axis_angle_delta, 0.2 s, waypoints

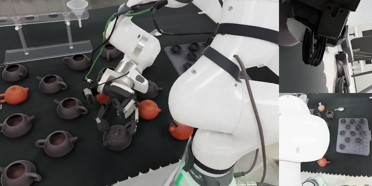R 232 177 65, -79 36 -50, -43 -90 3, 67, tips -11 -85 261, -13 10 267, -38 -48 187, -55 -49 184, -73 -50 175. Camera -247 307 724, 66 -27 -70, -35 -94 4

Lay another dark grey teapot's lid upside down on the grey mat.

position: 0.4 0.5 -1.3; rotation: 0.81 -0.57 0.14 1.5; gripper: 7.2; thumb: 0.0 0.0 0.0; index: 0.0 -0.2 0.0
